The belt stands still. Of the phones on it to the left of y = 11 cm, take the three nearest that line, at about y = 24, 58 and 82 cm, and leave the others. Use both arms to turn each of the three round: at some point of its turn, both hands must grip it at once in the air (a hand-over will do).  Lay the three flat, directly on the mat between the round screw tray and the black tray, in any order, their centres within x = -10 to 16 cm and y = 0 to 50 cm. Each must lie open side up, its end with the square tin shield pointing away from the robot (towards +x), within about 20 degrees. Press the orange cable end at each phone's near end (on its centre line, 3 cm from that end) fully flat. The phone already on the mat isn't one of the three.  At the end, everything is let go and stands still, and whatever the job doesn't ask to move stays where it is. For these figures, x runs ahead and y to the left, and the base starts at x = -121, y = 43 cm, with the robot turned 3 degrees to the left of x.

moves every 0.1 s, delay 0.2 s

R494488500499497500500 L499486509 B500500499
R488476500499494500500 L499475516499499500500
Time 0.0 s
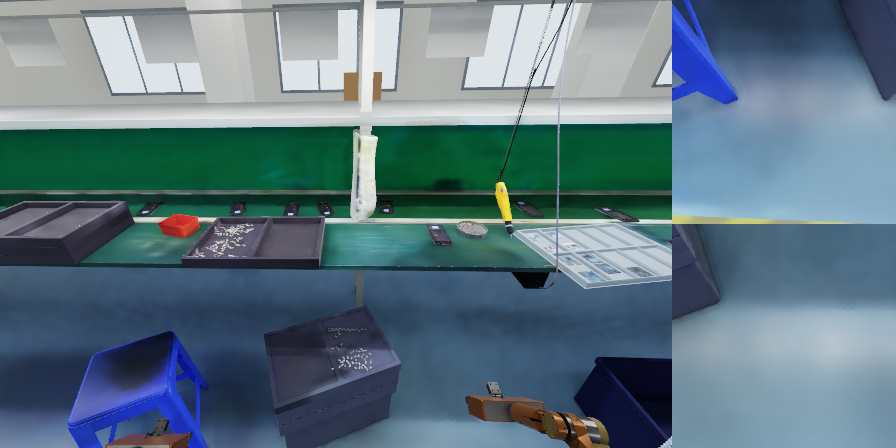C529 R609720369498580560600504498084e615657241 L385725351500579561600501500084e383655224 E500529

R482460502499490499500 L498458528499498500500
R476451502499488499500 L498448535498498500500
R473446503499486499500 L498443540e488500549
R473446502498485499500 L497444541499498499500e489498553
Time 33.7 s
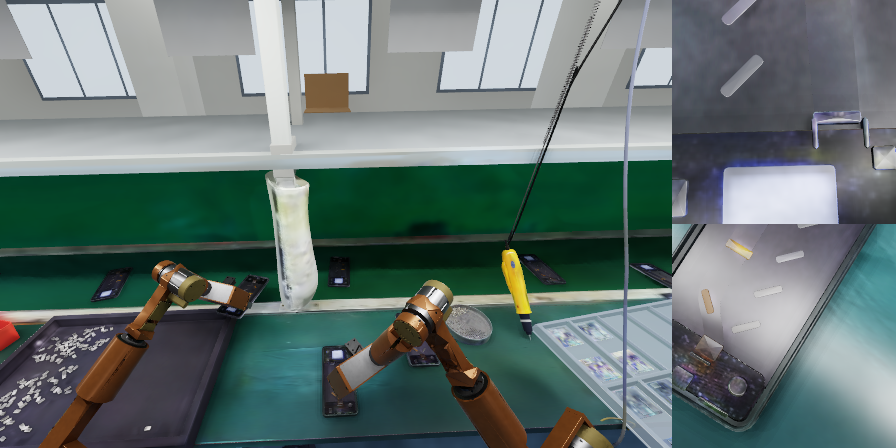C529 R511648345475591534580499560084e584640295 L429649398520582553594501465080e388640298 E500529

R513492503499479500500e512498506 L528502448500530500490
R513492502499479500500e508498504 L541502457500530500490
R512492501499480500500 L550502465500530499490
R512493502500479500500 L558502472499529499490
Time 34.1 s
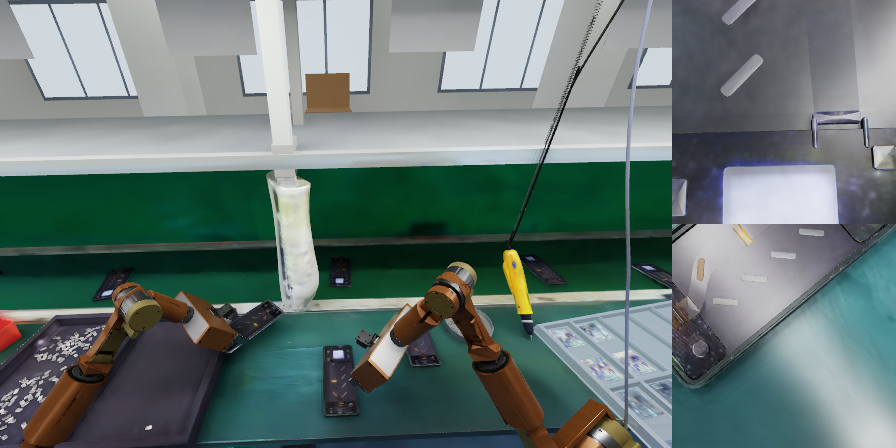C529 R516644347465590525557500582084e592639299 L438651374541582539569501427080e380644288 E500529

R513493503500479499500 L563502477500528500490
R509498503499481499500e504494509 L565501479500528500490
R503502503499483500500e499496504 L564500479500527499490
R495508501499489500500 L563499480500527499490
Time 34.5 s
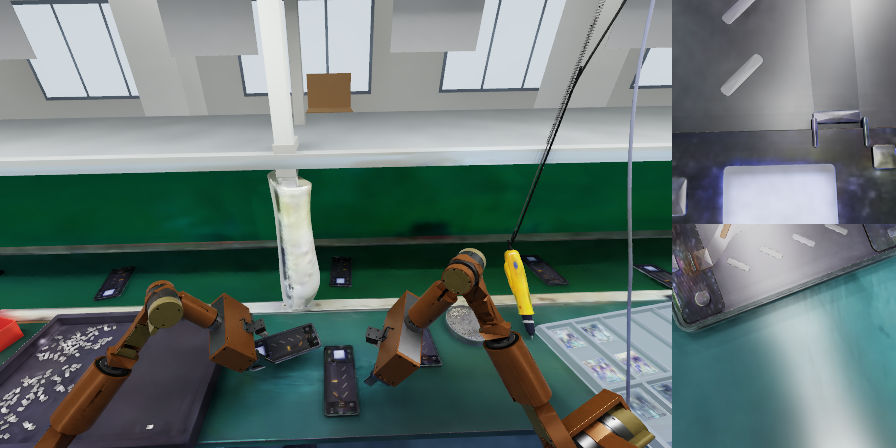C529 R521641348460591513529499596084e597637303 L463652363554582518531500405080e386642294 E500529

R491513502499495500500 L562500480500527500490
R492512501 L549499485500521500490
R494508500e490504493 L536499489500515499490
R497504499e491503494 L519499494500508499490
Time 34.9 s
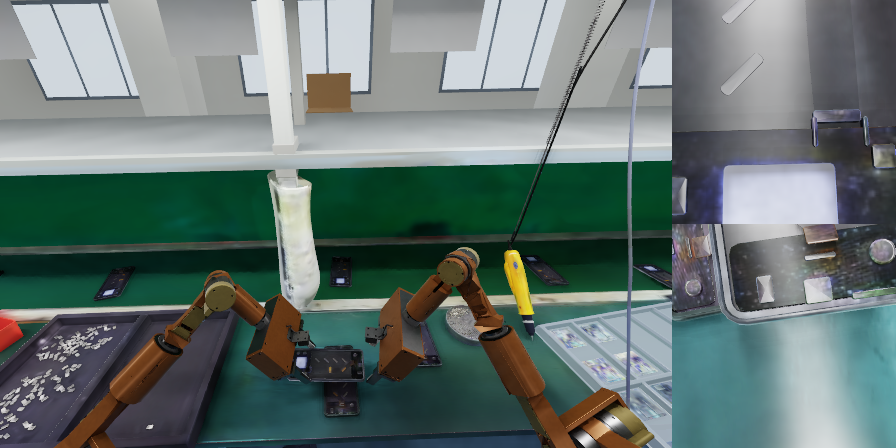C529 R520645350458591506516500599084e596636304 L489652354557582495492500400080e399637303 E500529

R498501498 L506499499
hold
hold
hold
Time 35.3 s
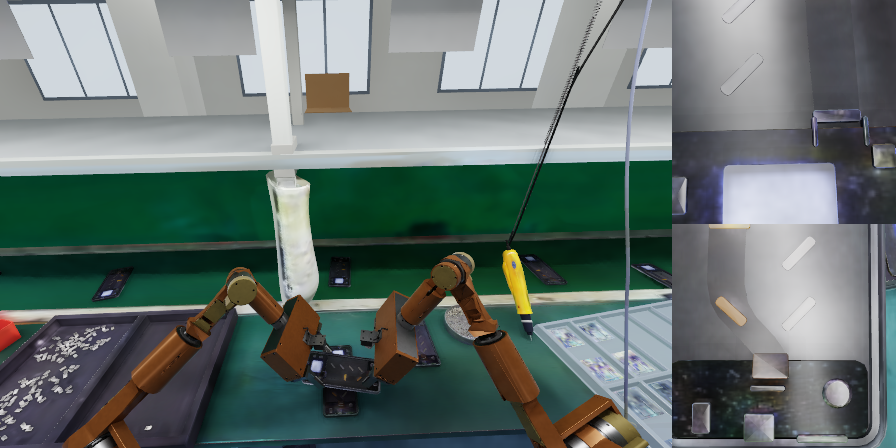C529 R518646350458591506515500599084e593637302 L495653352556582489482500402080e405634305 E500529

hold
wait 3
R498508495507500498500
R495516490513501497500
R497517492513501497500
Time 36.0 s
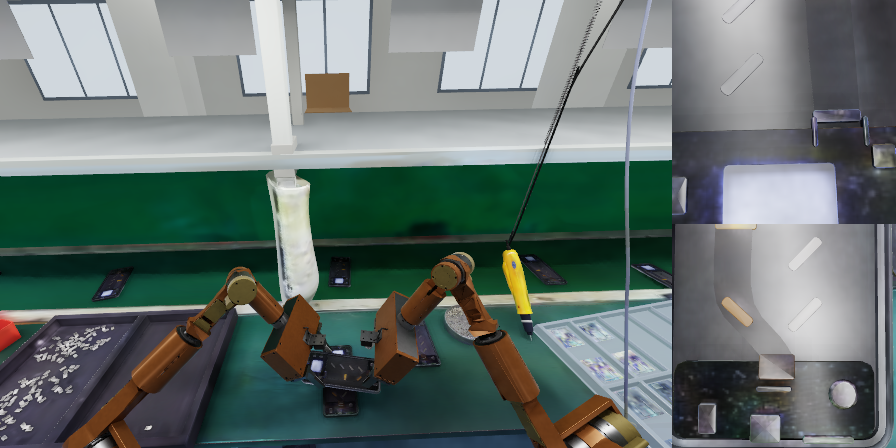C529 R518647349459591508515498599084e594638301 L495652352556582489482500402080e405634306 E500529

R500513497511500498500
R502507505505499499500e498507488
R503503512e492502495
R501503508491501502500
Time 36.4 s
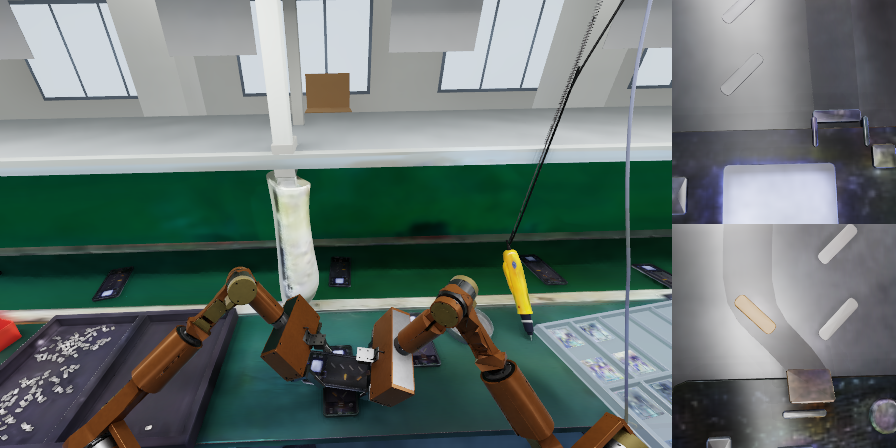C529 R517652347462590523515482597084e596642295 L495652352556582489482500402080e405634306 E500529

R500506502484501503500
R499504499487500502500
R499502497492500501500
R499501498497500501486e491501496
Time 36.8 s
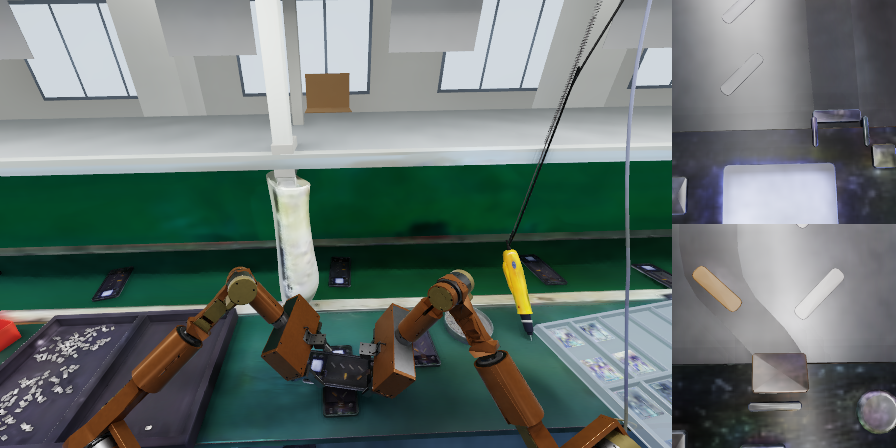C529 R518655349461591510515495599084e593642295 L495653352557582490483500402080e405634306 E500529

R499500499499500501486e491502494
R499500499500500500491
R500501500500500500492
R500501500500500500492
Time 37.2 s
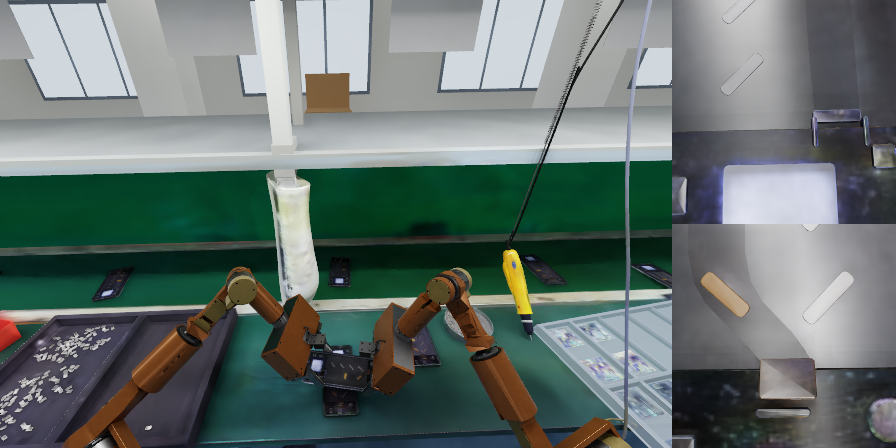C529 R518655349460591506516500599080e590641295 L495652352557582490483499402080e405634306 E500529

hold
L500500500500500500514
L500500500500500500506
L490489501500499501500
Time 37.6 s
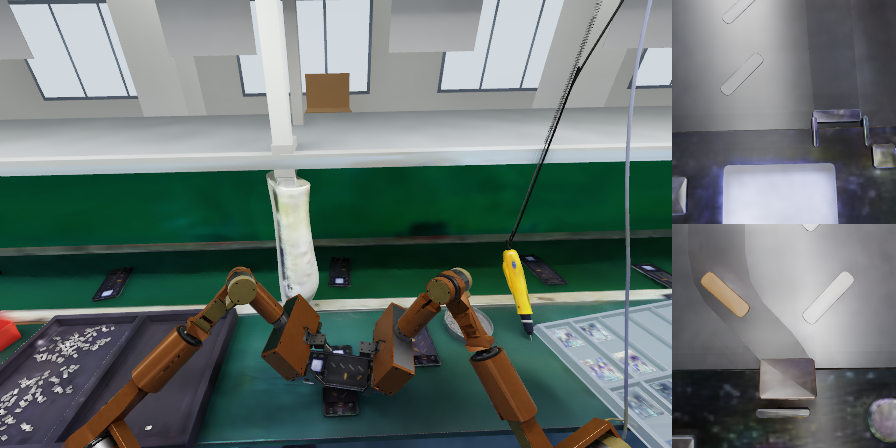C529 R518655349460591506516500599080e590641295 L495652352557582490483500402081e404634306 E500529

L479479503
L461476501500489503500
Re494501496 L447477498500480505500
R502501499500507500490e493505489 L441485494500475506500
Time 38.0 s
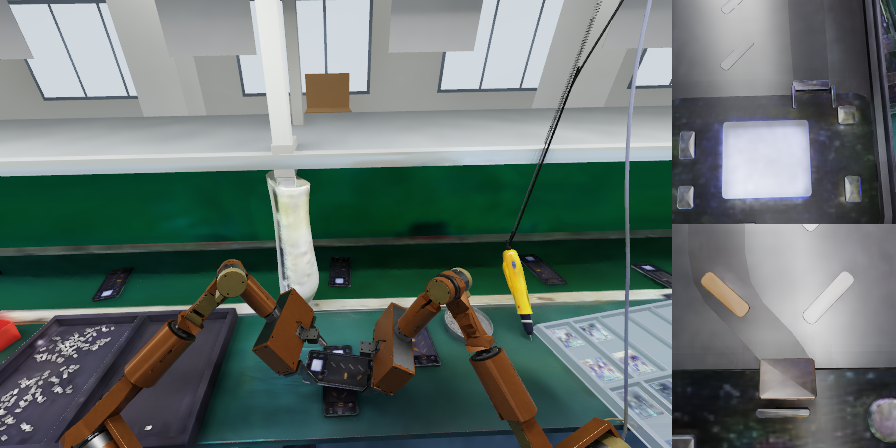C529 R518655349460591506516500599080e590641295 L489646352556582492486500401085e401633306 E500529

R504502497499514500490 L440490492500471507500
R508503496500522500490 L441493490499471508500
R510504495500529500490 L442492490498472508500
R510505494500530501490 L455494493498478506500
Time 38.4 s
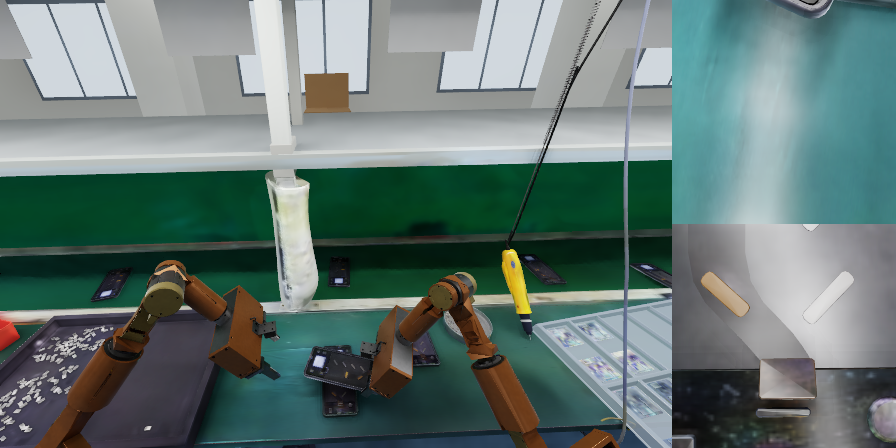C529 R519655349461591512531500595080e588643290 L465639349547587511524500403085e390637302 E500529

R510505494500530501490 L467495495499484504500
R510505494500531500490 L483498497499492502500
R511505494500531500490e494506482 L495500499
R510505494500530500490e497504487
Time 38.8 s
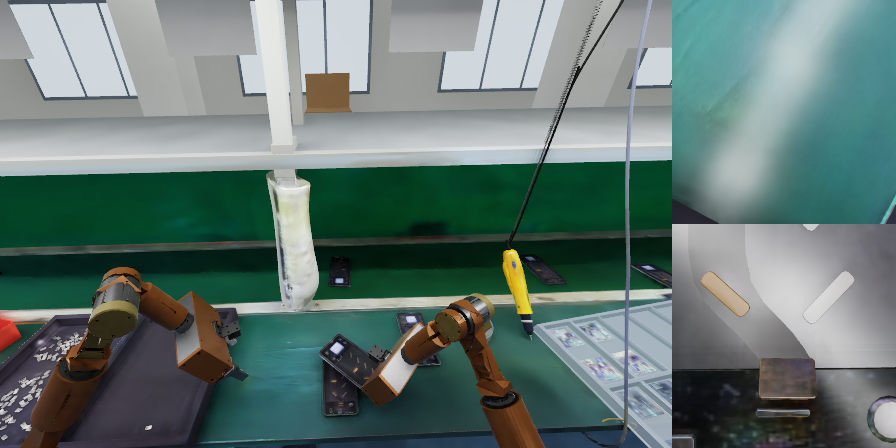C529 R524657347470591529570501571079e585648279 L448636347535591522551501414085e385638299 E500529

R512504495500530500490
R512504494500531500490
R510505493500530500490
R507514495500522500490e503503496 Le505503497
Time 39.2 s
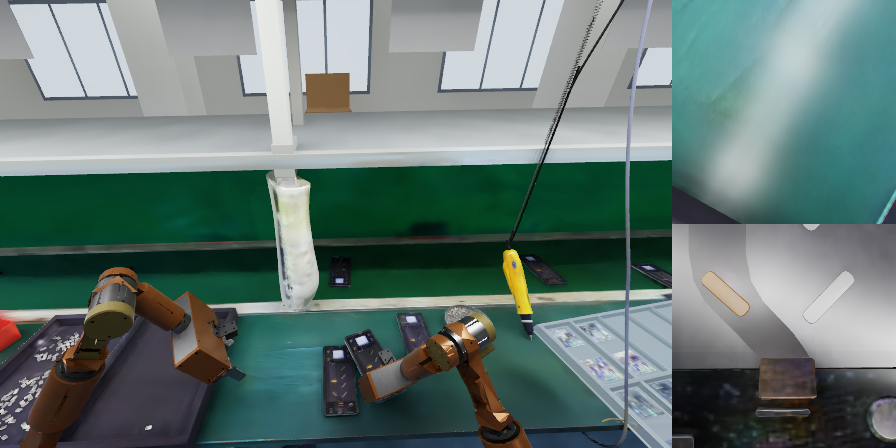C529 R528658345486591540595501531079e582650272 L448636347535591522552501414085e385638299 E500529

R505523496499515500490e515505500 Le506503497
R506520500499507499490
R502513500
R501507500500500500514
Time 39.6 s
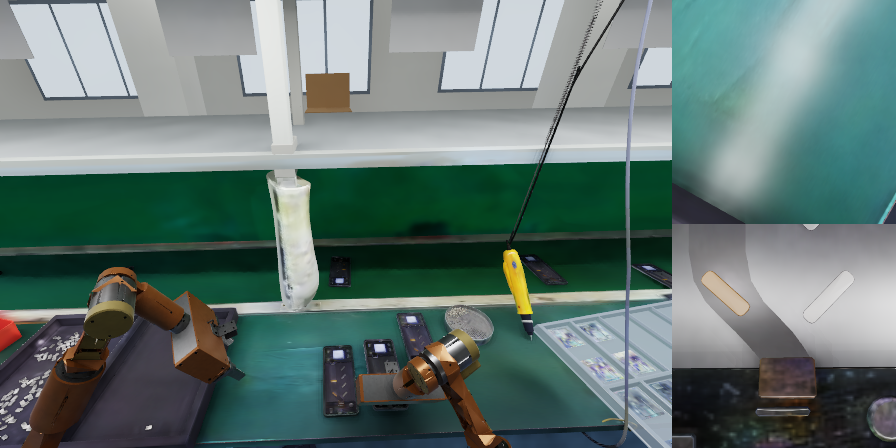C529 R530665343498591541600502502079e581651269 L447636347535591522552501415085e386639298 E500529

R501503500500500500506e513501511
R501493500e512498519
R503485502
R502488500500500499460
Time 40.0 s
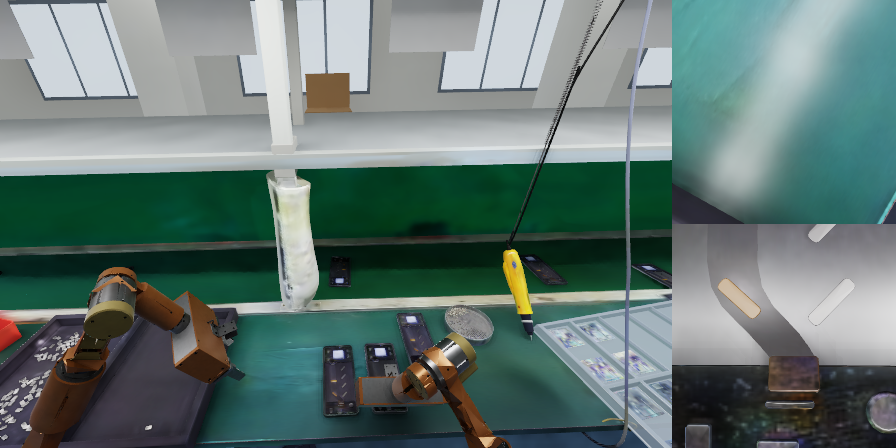C529 R530666343497591542600502502085e584651270 L447636347535591522552501415085e386639298 E500529

R501491500500500500460
R501495500500500500460e505498511
R500498500500500500460e507498512 Le506503497
R502499501500500499465 Le506503497
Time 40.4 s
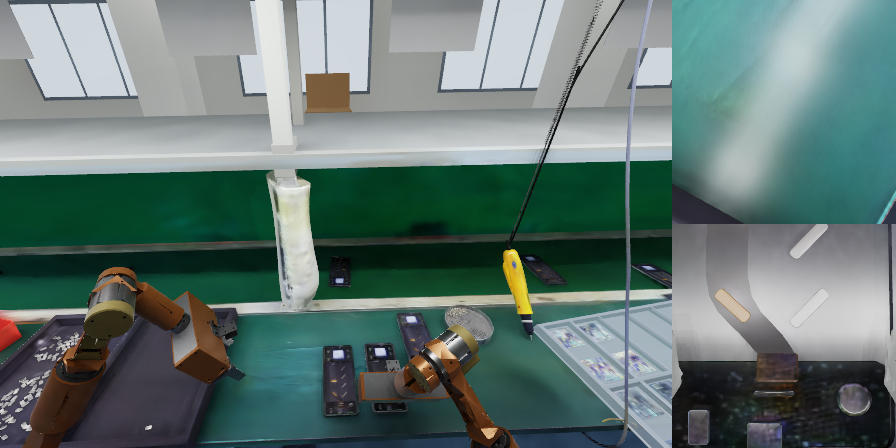C529 R531662343498591542600502502042e585650274 L447636347535591522552501415085e386639298 E500529

R501500500500501500483
hold
hold
hold
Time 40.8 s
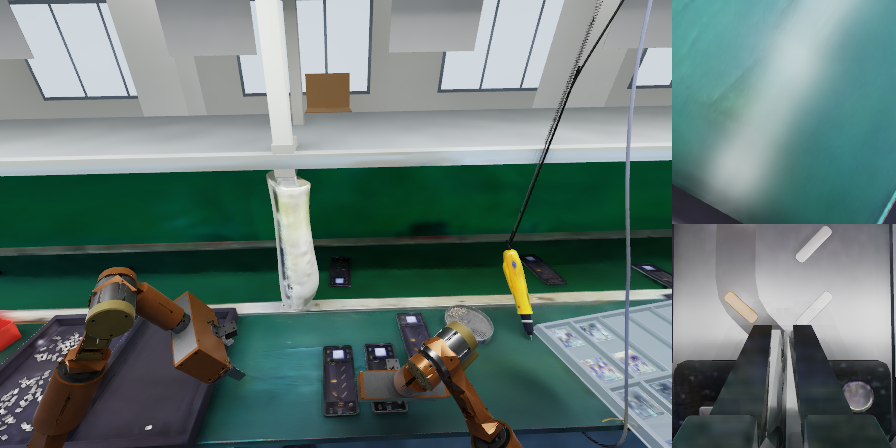C529 R531662343498591542600502502000e586650277 L448636347535591522552501414085e388639298 E500529

hold
R500504503
R499508506
R499510504
R500510501
R500507500e508500504
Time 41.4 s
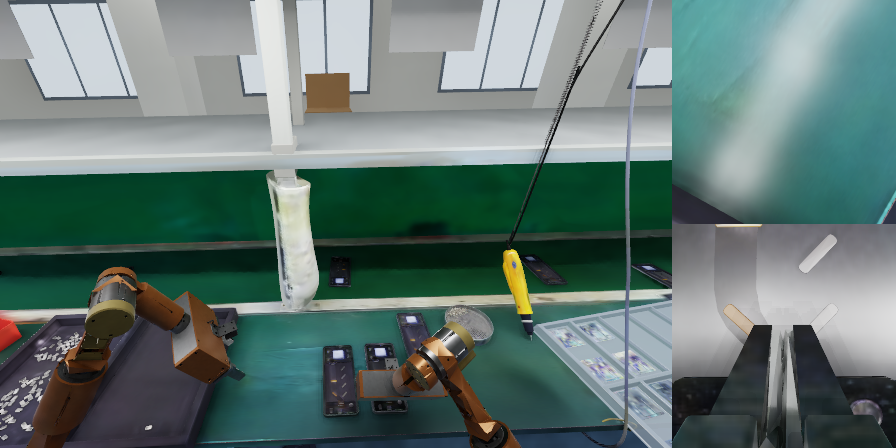C529 R530663344498591542600502502000e587650277 L447636347535591522552501415085e388639298 E500529

R500504499e508499507
R501502500
hold
hold
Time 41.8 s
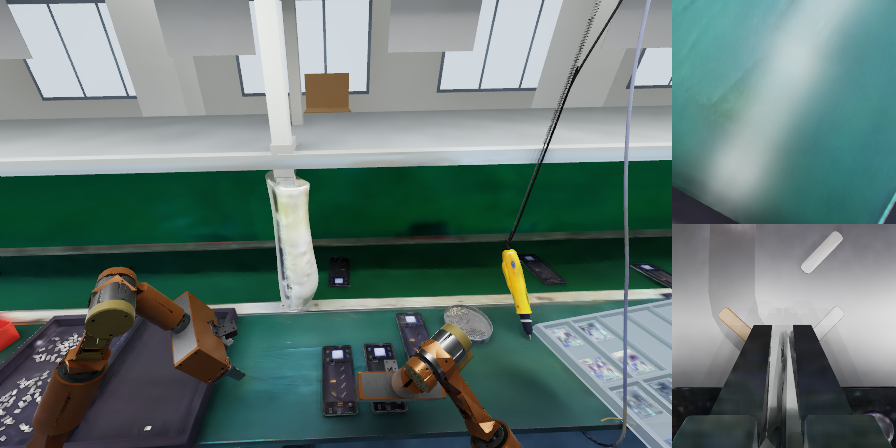C529 R530665345497590543600502502000e589650278 L447636347535591522552501415085e388639298 E500529

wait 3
R503486500
R505472500
R528472503501506499540
R550477506502511499540
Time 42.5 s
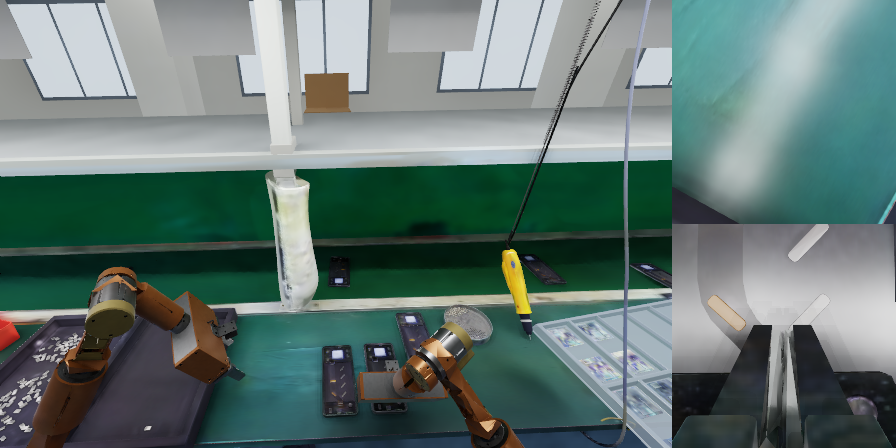C529 R531662344498591541600501502000e589650279 L447636347535591522552501415085e388639298 E500529

R563489507502513499540
R567497506502514500540
R568500506502514499533
R568499506502514499511
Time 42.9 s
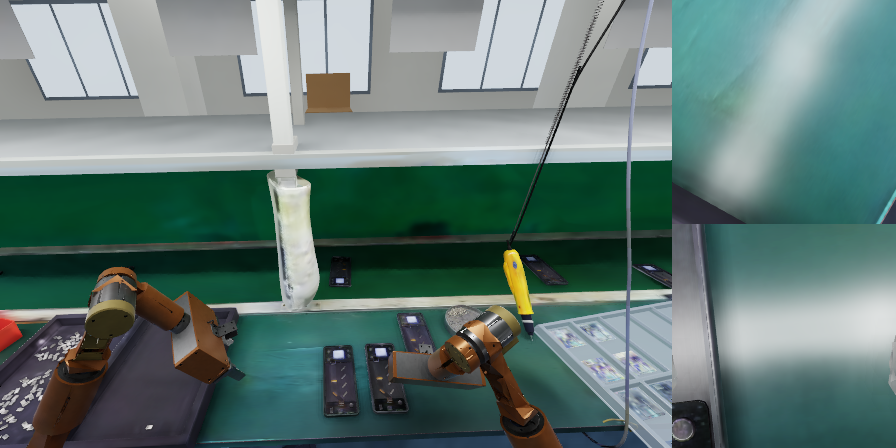C529 R551654346505590544599501487062e597649282 L447636347535591522552501415085e388639298 E500529

R569499506502514499500
R569499506501514499500e532503489
R567499505501514499500e529502489
R565500505502514499500
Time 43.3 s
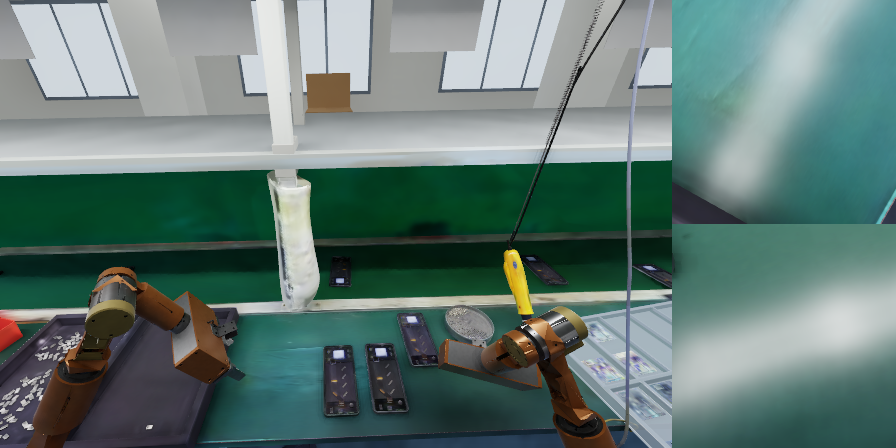C529 R580653349515588545594500467084e612651279 L447636347535591522552501415085e388639298 E500529

R552500504501511498500
R538500503501508499500
R519500501501504500500
R504501499
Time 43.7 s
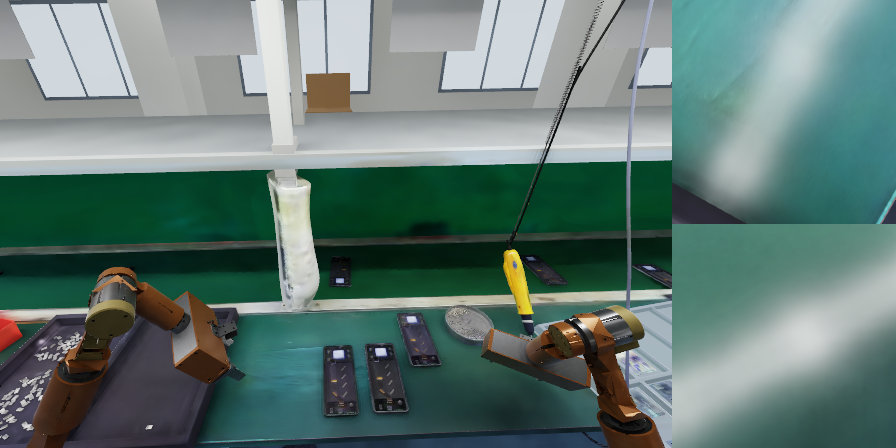C529 R605653351525587543587499451084e623651276 L447636347535591522552501415085e388639298 E500529

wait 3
B500500506
B500500511
B500500517
B500500519
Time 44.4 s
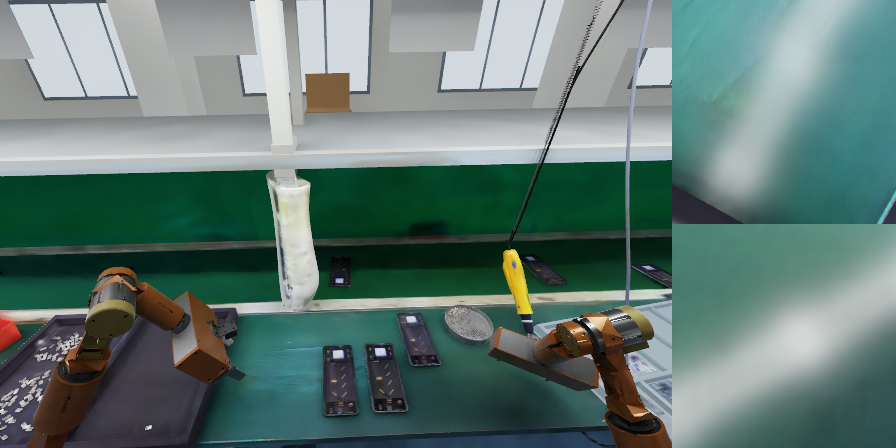C529 R607653351526587542586500449084e625651275 L447636347535591522552501415085e388639298 E500529

B500500521
B500500521
B499500521
B499500521
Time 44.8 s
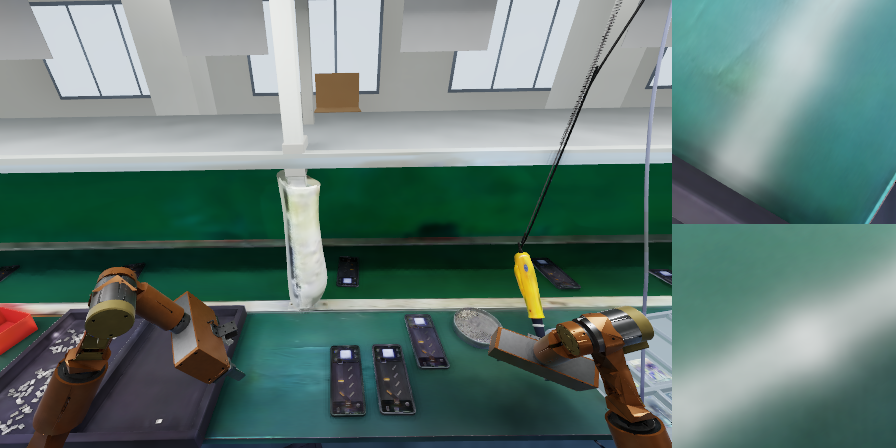C529 R607653351526587542586500449084e625651275 L447636347535591522552501415085e388639298 E500529

B499500521
B499500521
B499500521
B499500521
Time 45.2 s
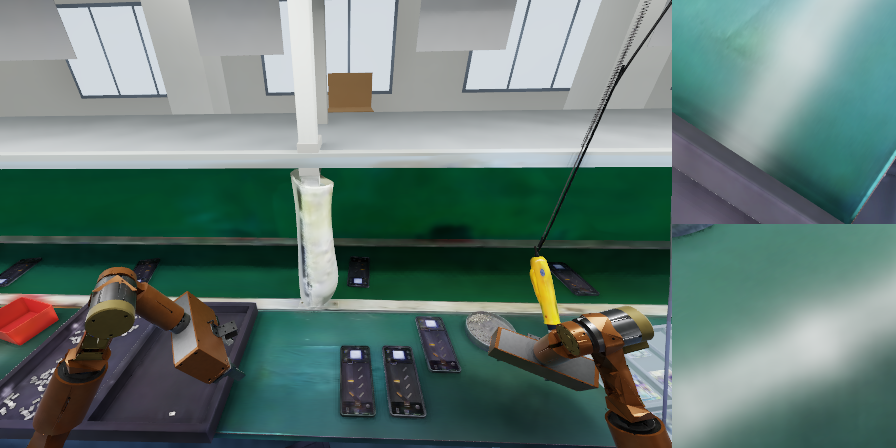C529 R607653351526587542586500449084e625651275 L447636347535591522552501415085e388639298 E500529

B499500521
B499500521
B499500521
B499500521
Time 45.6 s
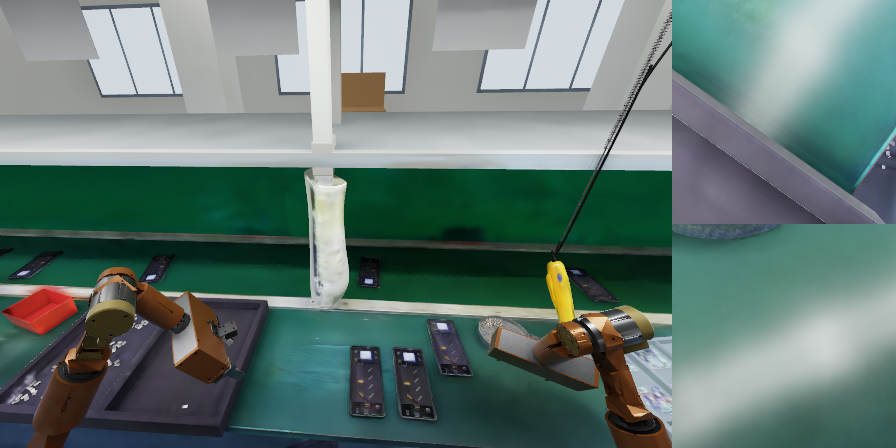C529 R607653351526587542586500449084e625651275 L447636347535591522552501415085e388639298 E500529

B499499522
B499499521
B499499521
B499500521
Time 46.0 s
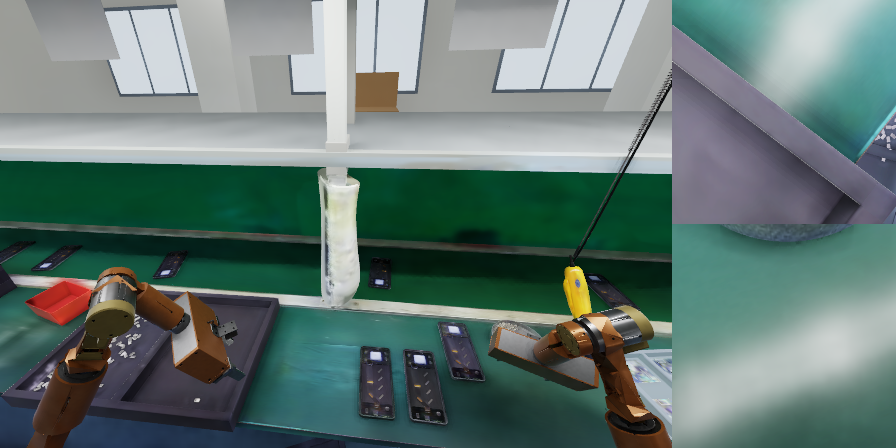C529 R607653351526587542586500449084e625651275 L447636347535591522552501415085e388639298 E500529

B499500521
B498500521
B498500521
B498500521
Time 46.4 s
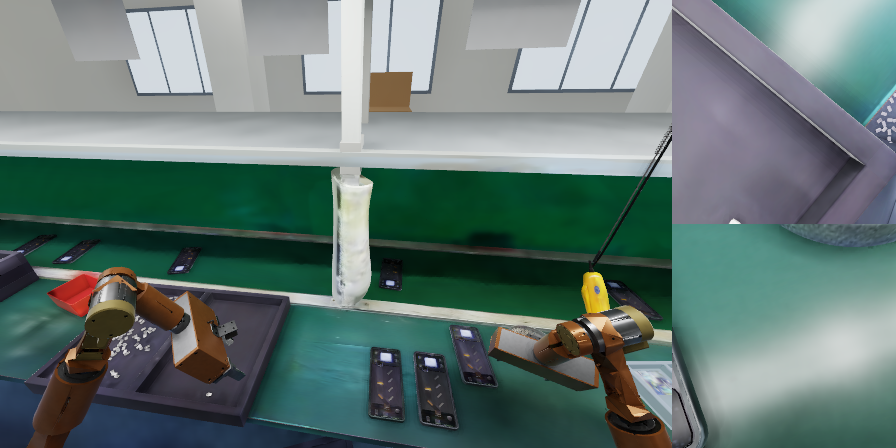C529 R607653351526587542586500449084e625651275 L447636347535591522552501415085e388639298 E500529

B499500521
B499499522
B499499521
B499499521
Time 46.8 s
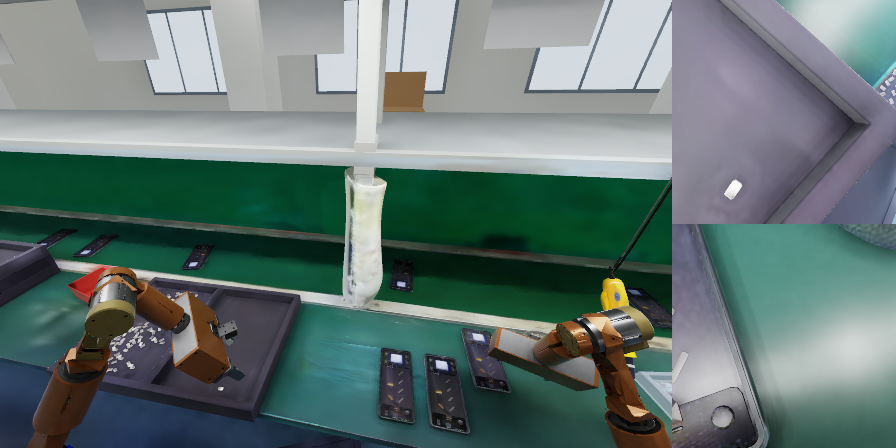C529 R607653351526587542586500449084e625651275 L447636347535591522552501415085e388639298 E500529

B499500521
B499500521
B499500521
B499500522
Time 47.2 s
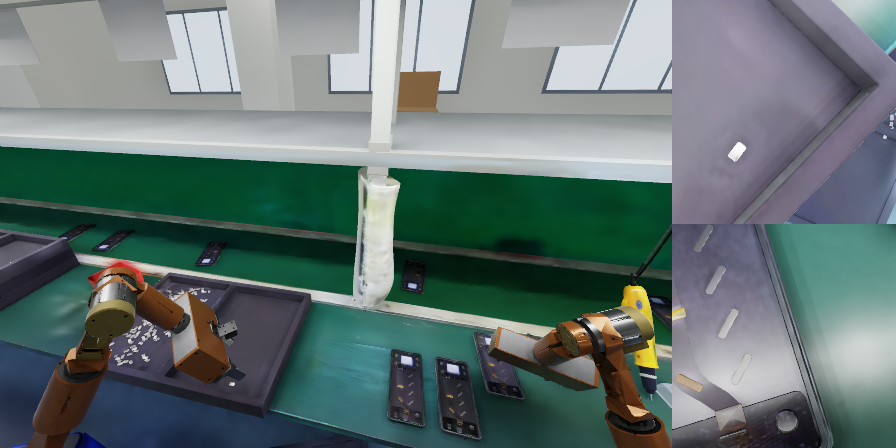C529 R607653351526587542586500449084e625651275 L447636347535591522552501415085e388639298 E500529

B499500521
B498500521
B498500521
B498500521
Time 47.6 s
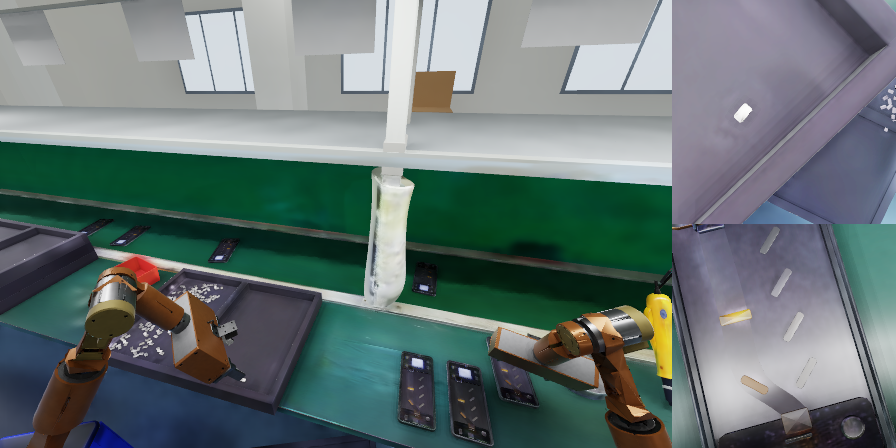C529 R607653351526587542586500449084e625651275 L447636347535591522552501415085e388639298 E500529

B499499521
B499499521
B499499521
B499500521
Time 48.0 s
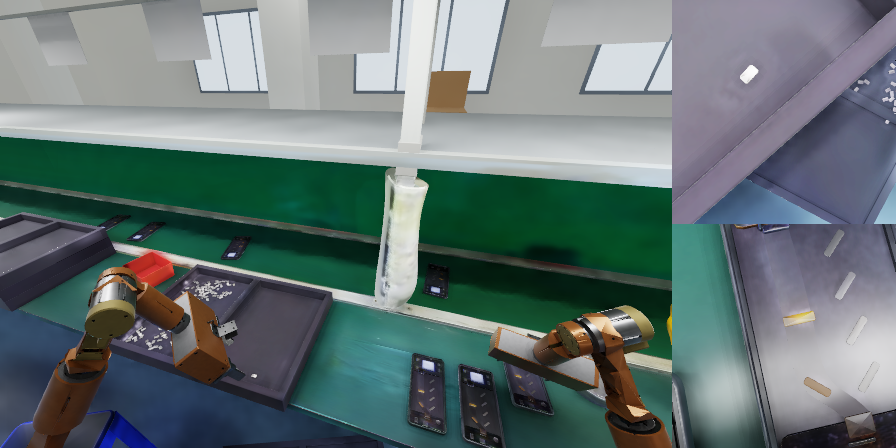C529 R607653351526587542586500449084e625651275 L447636347535591522552501415085e388639298 E500529

B499500521
B499500521
B499500522
B499500522
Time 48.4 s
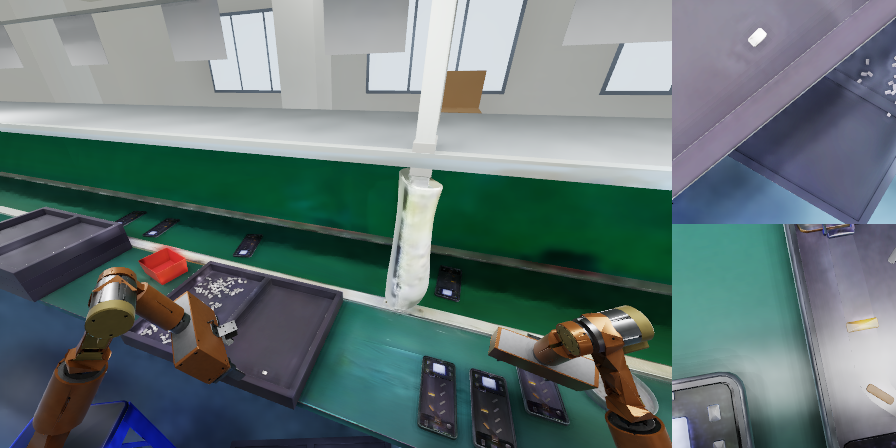C529 R607653351526587542586500449084e625651275 L447636347535591522552501415085e388639298 E500529

B499500521
B498500521
B498500521
B498500521
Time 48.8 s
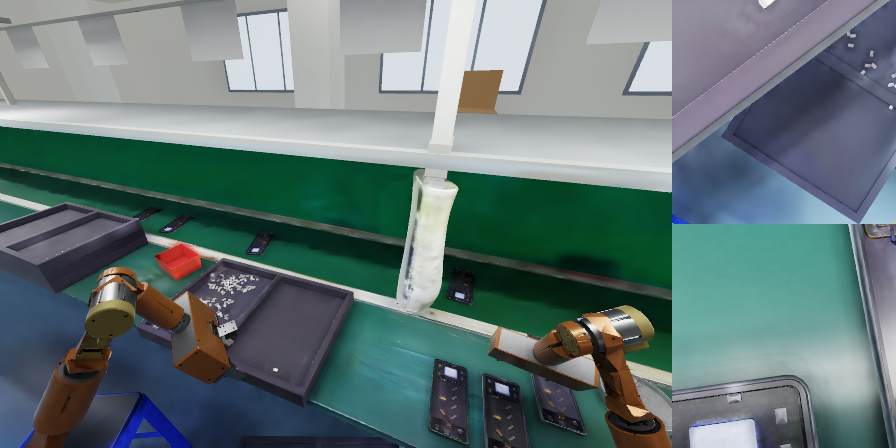C529 R607653351526587542586500449084e625651275 L447636347535591522552501415085e388639298 E500529

B499499521
B499499521
B499499521
B499499521
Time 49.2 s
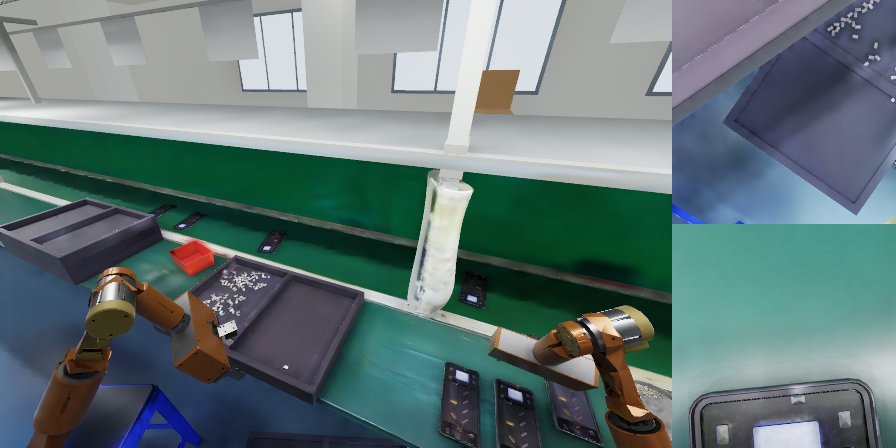C529 R607653351526587542586500449084e625651275 L447636347535591522552501415085e388639298 E500529

B499500516
B499500510
B499500505
hold
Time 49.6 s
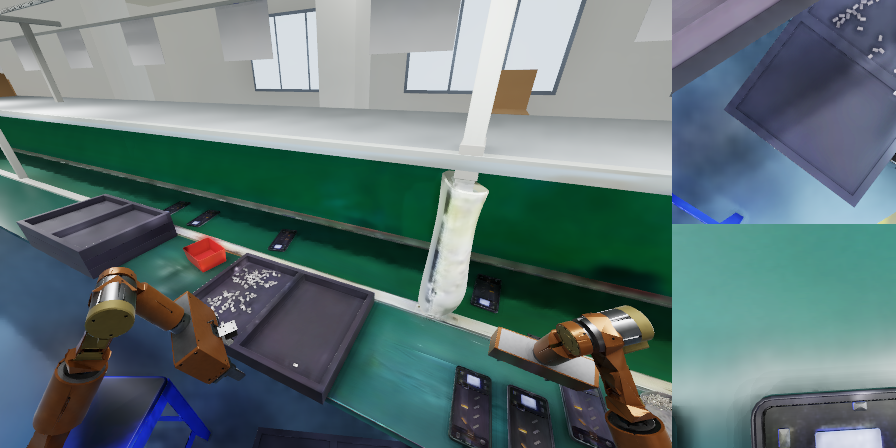C529 R607653351526587542586500449084e625651275 L447636347535591522552501415085e388639298 E500529

hold
hold
hold
R508501513496500502500
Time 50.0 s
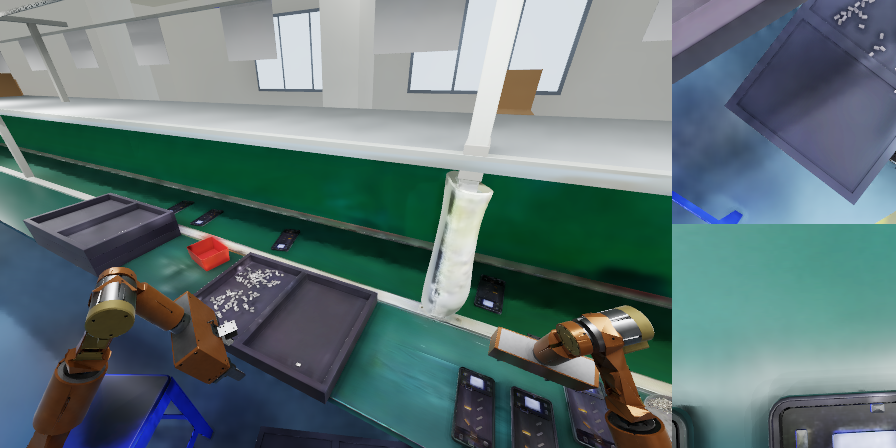C529 R607653351526587542586500449084e625650276 L447636347535591522552501415085e388639298 E500529

R515501526493501504500
R522501543492501504500
R525503554492501505500
R526504560495501504500
R524505562497500502500
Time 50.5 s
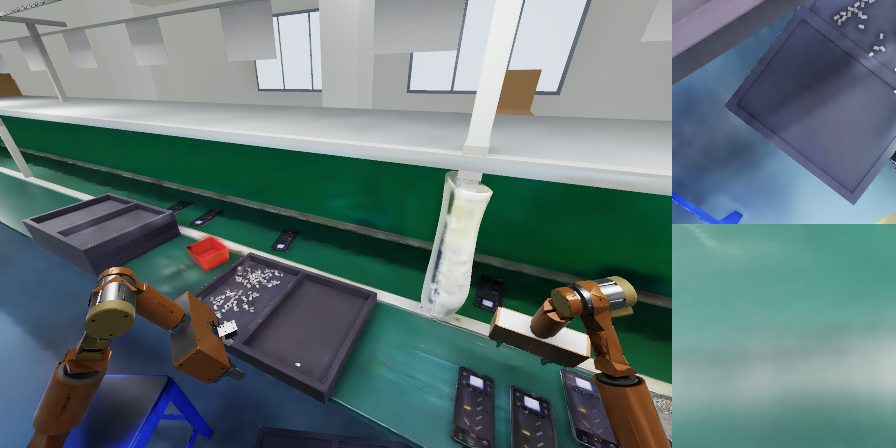C529 R614654364521592533585499448084e626645286 L447636347535591522552501415085e388639298 E500529

R523506562498500501500
R522506563
R520507563499500501500
R520507562
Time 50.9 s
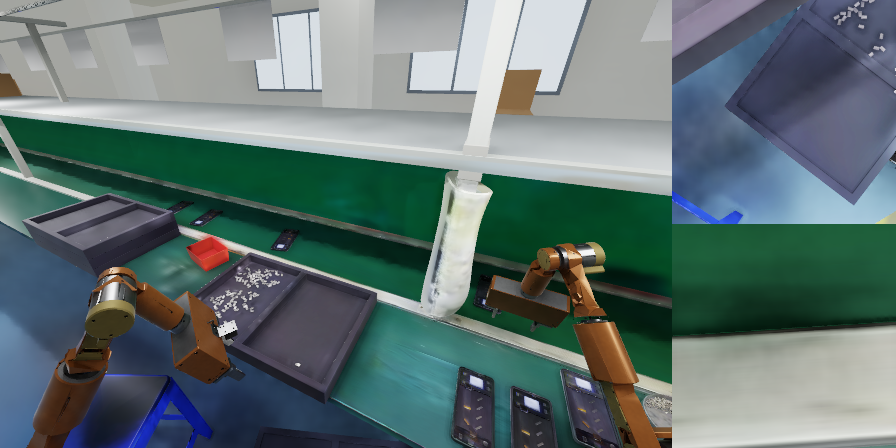C529 R624657390518594529585499448084e627635302 L447636347535591522552501415085e388639298 E500529

R509512552
R497517542
R493514526
R494510515
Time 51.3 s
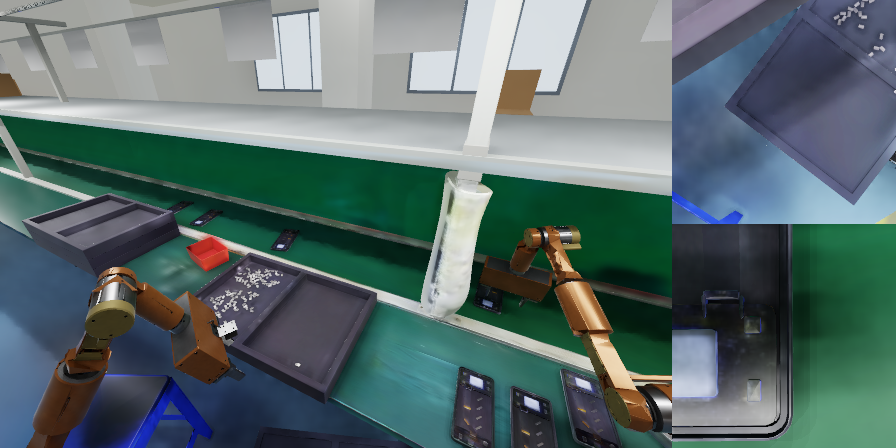C529 R631661414518594528585500447084e626624315 L447636347535591522552501415085e388639298 E500529

R497504507e491497505
R499502502e493500502
R499501500
hold
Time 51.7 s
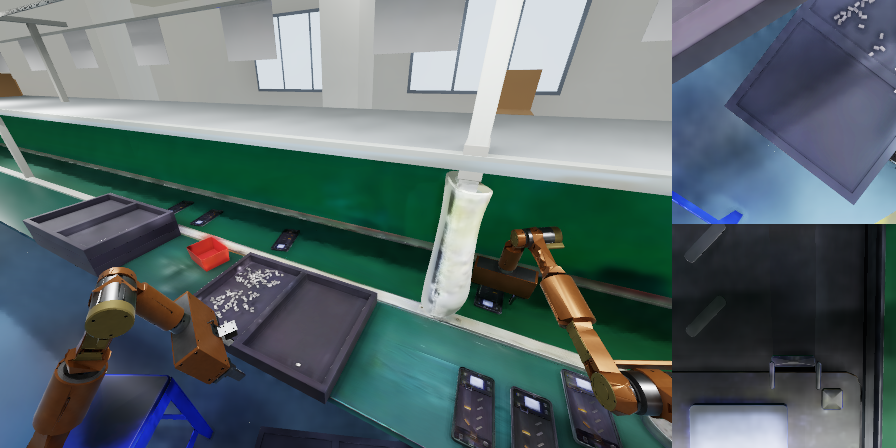C529 R629665420518594528585500447084e622621318 L447636347535591522552501415085e388639298 E500529

hold
R498500499502501504500
R495500498505501508500
R497506498506501509500
R500511499505501508500
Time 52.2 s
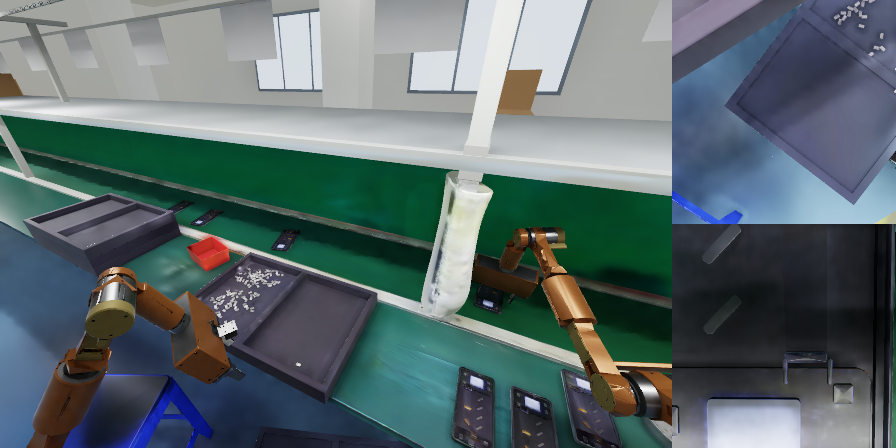C529 R628664420514594530585504447084e622622318 L447636347535591522552501415085e388639298 E500529

R495508503502500503500
R488504507
R490504505496500495500
R495505502493500490500
